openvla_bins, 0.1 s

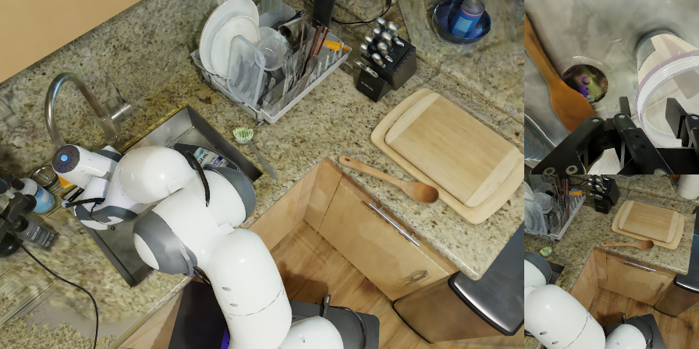R -451 48 1189, -2 24 97, -100 6 -3, 41. Camera 1081, 0 -44 -90

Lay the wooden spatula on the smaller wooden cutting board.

129 126 122 128 128 128 116
